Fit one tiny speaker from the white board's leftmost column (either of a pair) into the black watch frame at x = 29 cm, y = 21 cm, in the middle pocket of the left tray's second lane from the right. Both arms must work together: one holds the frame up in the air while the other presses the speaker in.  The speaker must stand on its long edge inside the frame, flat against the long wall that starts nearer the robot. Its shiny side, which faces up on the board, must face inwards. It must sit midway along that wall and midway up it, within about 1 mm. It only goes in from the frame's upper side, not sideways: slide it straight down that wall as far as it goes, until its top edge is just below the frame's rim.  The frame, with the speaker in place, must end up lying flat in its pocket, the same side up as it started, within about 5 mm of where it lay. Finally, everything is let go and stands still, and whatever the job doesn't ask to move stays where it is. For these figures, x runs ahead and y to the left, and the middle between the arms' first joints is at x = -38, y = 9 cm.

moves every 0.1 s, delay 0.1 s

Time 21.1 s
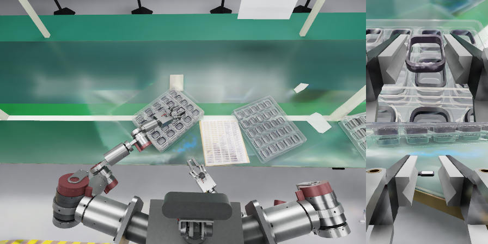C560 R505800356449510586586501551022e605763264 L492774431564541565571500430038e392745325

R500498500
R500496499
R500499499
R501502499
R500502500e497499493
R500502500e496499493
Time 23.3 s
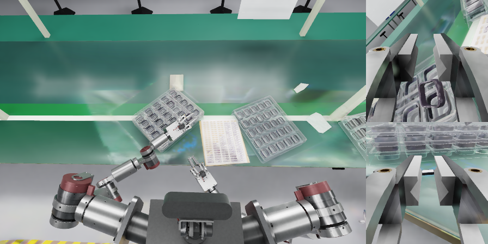C560 R506790357451510587587499549013e606762256 L513761410571518568544564437009e401755308

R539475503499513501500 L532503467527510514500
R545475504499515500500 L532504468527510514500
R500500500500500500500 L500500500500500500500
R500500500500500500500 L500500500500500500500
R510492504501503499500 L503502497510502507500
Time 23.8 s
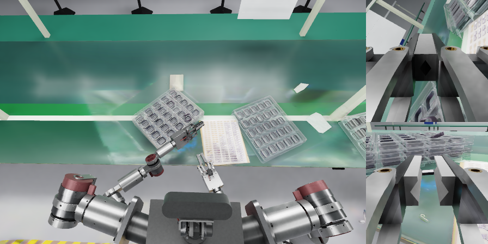C560 R518781357464510593593500537013e606759246 L522761400577508563526587458000e409759296

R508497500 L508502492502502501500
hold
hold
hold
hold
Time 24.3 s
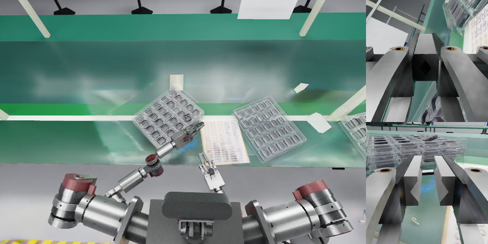C560 R521779358466509594594500534013e606758245 L523762398578508562522590462000e411759294

L498500501498497498540
L496500503496495496540
L494499504491491491540
L491498506487486488529
L491499506484483485515
L488499508486482485507
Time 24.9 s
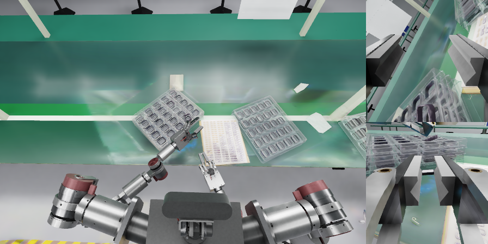C560 R521779358466509594594500534013e606758245 L520762401568509573541578452052e418759288

L485497511485479484500
L484495511484478484500e504495516
L486497509484481485500
L487498510484482485500
L488499510484482485500e512487533
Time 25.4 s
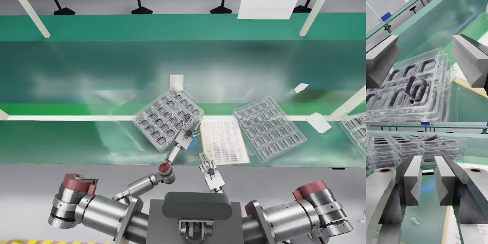C560 R521779358466509594594500534013e606758245 L512762406542519589576547454055e422756293

L488499511484482485500
L487503514484482485500
L490506514484482485500
L490508517485482485500
L490510518485482485500
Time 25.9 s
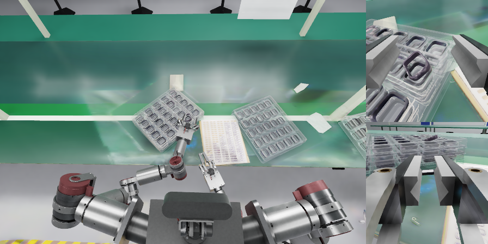C560 R521779358466509594594500534013e606758245 L505766413519539590597509475055e430747309

L490510517486484487500
L492508515488486489500
L495505511492491492500
L497501508495494496500
L498501503497497498500e500490510
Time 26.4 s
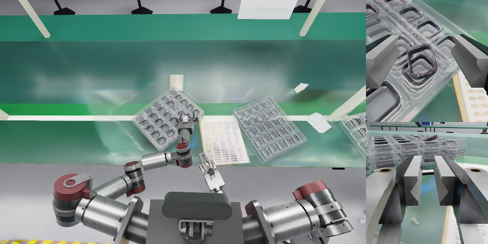C560 R521779358466509594594500534013e606758245 L501771419507556583599486500055e436734323

L500498502
hold
hold
hold
L499502501502498498494
L498504502503495496494
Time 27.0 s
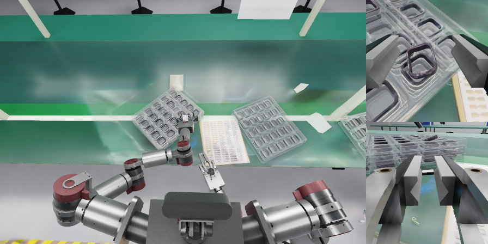C560 R521779358466509594594500534013e606758245 L502771420507557582599484502055e437732325

L497506502504494496495
L498506502505494496500e501496502
L498507502505494496500e502495503
L496505504505494496500
L497505503504494495500
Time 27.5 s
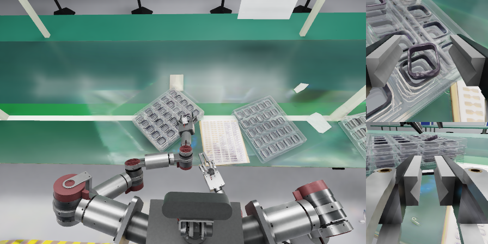C560 R521779358466509594594500534013e606758245 L500774421502550587596474513050e438731324

L498506502504493495500
L498505502504494497500
L499502503504496498500
L500501502502498498500
hold
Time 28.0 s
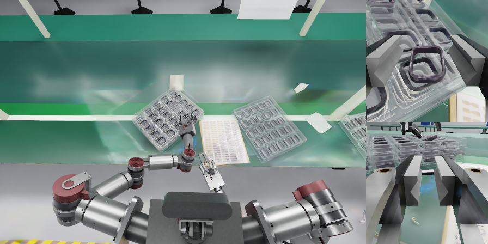C560 R521779358466509594594500534013e606758245 L499777423497544590592466520050e442728324

hold
hold
L502504499
L503507499
L504508499
L504509499
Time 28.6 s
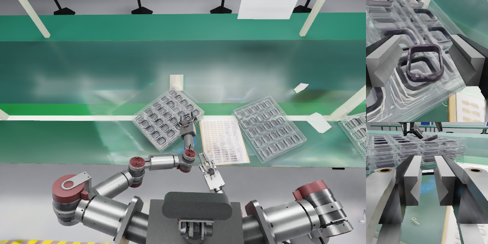C560 R521779358466509594594500534013e606758245 L500777423497543590592466519050e443727324

L502507499
L500500500500500500500
L500500500500500500500
L500506496
L500502499
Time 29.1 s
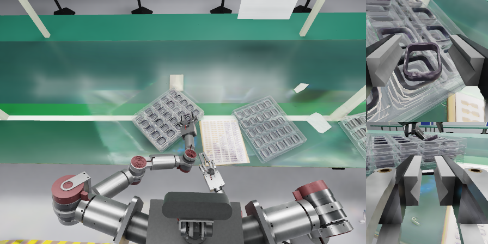C560 R521779358466509594594500534013e606758245 L500778423497542590592466519049e444725324

L499502499
L499502499
L499502500
L500502499
L500502499
L500502499
L499502499
L500503498
L500504497498499499500
L500505497
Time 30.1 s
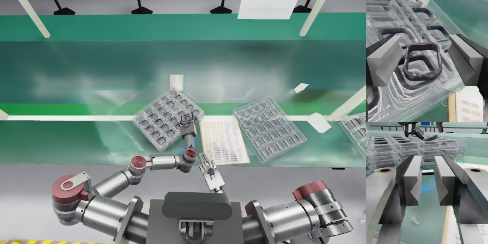C560 R521779358466509594594500534013e606758245 L500778423496543590592467519049e444725324

L500505499
L500506499
L500506498
L499506498499499499460
L499505498499499499460
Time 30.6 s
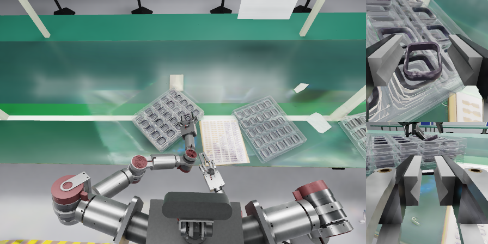C560 R521779358466509594594500534013e606758245 L500778423496543590592467520042e445724324

L500500500500500500464
L500500500500500500470
L497502500499499500470
L499501499499500500470
hold
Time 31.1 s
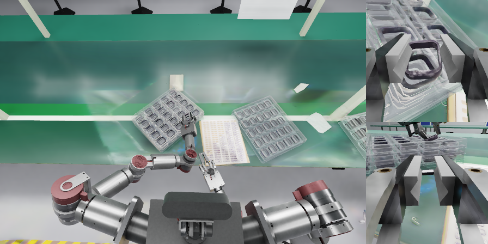C560 R521779358466509594594500534013e606758245 L500778423496543590592466520031e445724325

hold
hold
hold
L499499499500499500515
L498497499500499500515
L498499499501499499514
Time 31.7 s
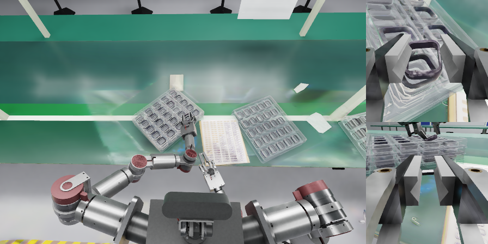C560 R521779358466509594594500534013e606758245 L500778423495543590592466521036e445723325

L498499500
L498500499501498500500
L496500499e507494499
L498500499
hold
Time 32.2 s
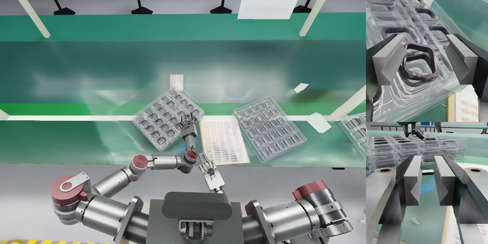C560 R521779358466509594594500534013e606758245 L500777422494542591591465522044e446722325

hold
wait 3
L499500499499500502500
L499500499498501504500
L500499499497502506500
L500499499496503507500
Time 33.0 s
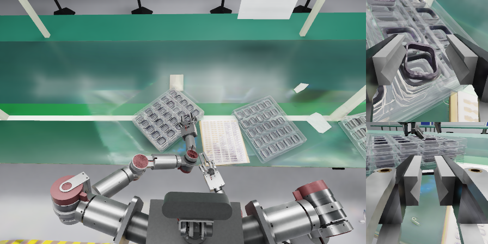C560 R521779358466509594594500534013e606758245 L500777422493543590593469522044e446721325

L499498500496503506500
L499498500496502506500
L499497501496502506500
L501497500497503506500e503488505
L501497500497503506500e503488505
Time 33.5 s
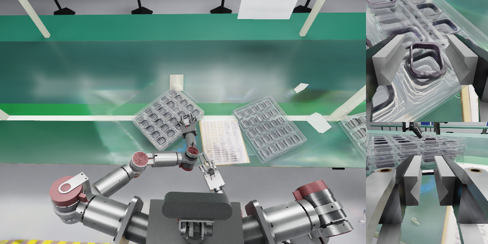C560 R521779358466509594594500534013e606758245 L499778421492549587597483519044e447718327

L500496501497503506500
L500496500496502506500
L500497500496502506500
L502496501497502505500
L501496501498503505500
